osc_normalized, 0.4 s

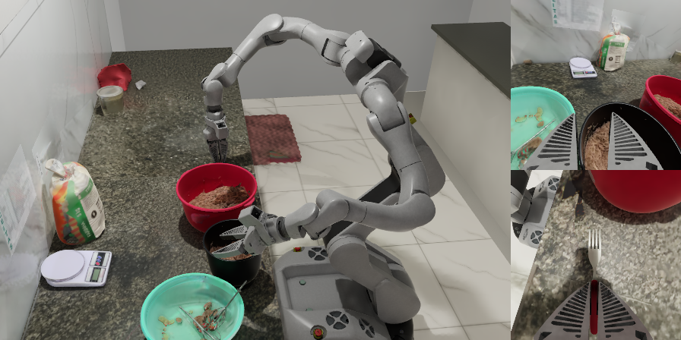R 488 -281 62, -4 13 -99, 96 27 0, 10. L 512 383 205, 72 -40 -56, -38 -91 16, 59. Camera 536 1569 1289, -9 -82 -56, -99 11 0

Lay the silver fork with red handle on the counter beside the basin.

[0.000, -0.007, -0.133, 0.000, 0.000, 0.000, 1.00, 0.022, 0.015, 0.001, -0.005, 0.005, -0.012, 0.12]
